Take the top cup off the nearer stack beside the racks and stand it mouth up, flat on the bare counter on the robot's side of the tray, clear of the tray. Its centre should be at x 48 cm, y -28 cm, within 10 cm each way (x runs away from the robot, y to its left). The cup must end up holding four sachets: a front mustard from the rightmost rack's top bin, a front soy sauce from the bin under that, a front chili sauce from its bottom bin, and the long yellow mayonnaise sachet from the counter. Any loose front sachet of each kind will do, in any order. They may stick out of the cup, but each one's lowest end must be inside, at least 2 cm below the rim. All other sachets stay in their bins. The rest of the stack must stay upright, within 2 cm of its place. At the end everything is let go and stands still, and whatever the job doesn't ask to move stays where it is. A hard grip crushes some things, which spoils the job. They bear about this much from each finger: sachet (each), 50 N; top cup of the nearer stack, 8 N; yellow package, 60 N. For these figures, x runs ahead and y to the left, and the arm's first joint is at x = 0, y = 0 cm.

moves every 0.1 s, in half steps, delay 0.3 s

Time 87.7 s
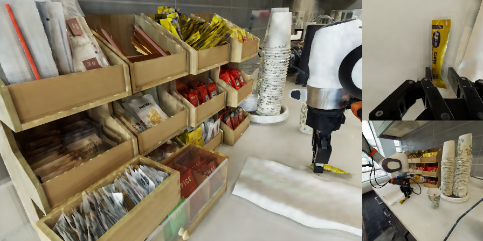C525 R584590370508600496460499408030e641450305

R508502497502498502486
R506502494500498500486
R506502494500498500486
R507502492
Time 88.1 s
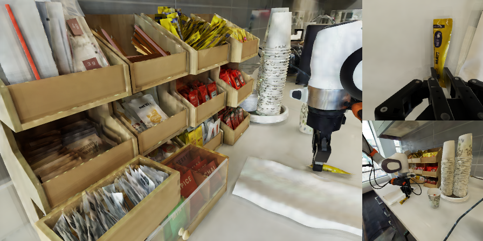C525 R585590372507600497459500409017e641450305

R507502492
R507502492
R507502492
R507502492
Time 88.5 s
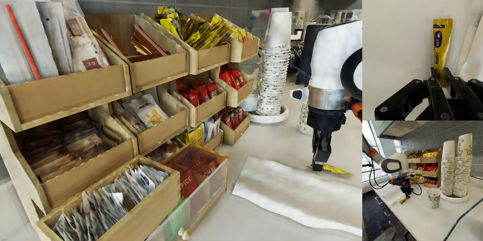C525 R585590372506600497460500408017e641450305

R507502492
R507502492
R507502492
R505502492
R504502494
R504502494
R504502494
R502502494
R502502494
